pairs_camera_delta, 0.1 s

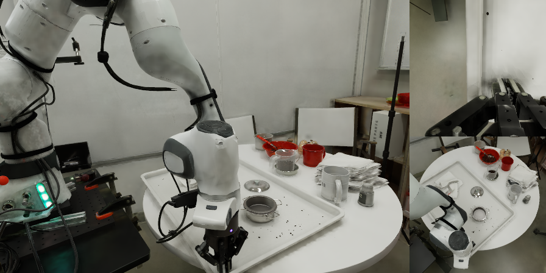R 45 305 587, 7 95 30, 88 -20 43, 8. Camera 485, -7 -95 -29

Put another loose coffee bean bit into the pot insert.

position x=-2 y=-6 z=-1 rotation rx=+0.0 ry=-0.1 rz=+0.4 grip=-7
